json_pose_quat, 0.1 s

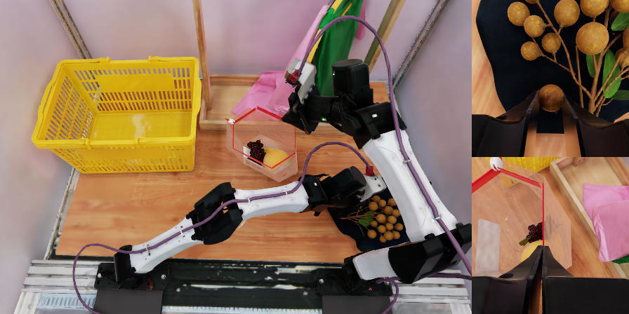R 324 -100 331, 46 74 -49, 86 -50 6, 1. L 216 -316 45, 24 -70 -67, -95 -33 0, 26. Camera -167 0 971, 51 3 -86, 3 -100 -1
{"right": {"position": [0.324, -0.100, 0.331], "rotation": [0.229, -0.739, -0.445, -0.451], "gripper": 0.001}, "left": {"position": [0.216, -0.316, 0.045], "rotation": [0.235, 0.744, -0.530, 0.332], "gripper": 0.026}}

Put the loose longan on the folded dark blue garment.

{"right": {"rotation": [0.229, -0.738, -0.446, -0.451], "gripper": 0.000}, "left": {"position": [0.215, -0.315, 0.042], "rotation": [0.235, 0.744, -0.532, 0.330], "gripper": 0.008}}
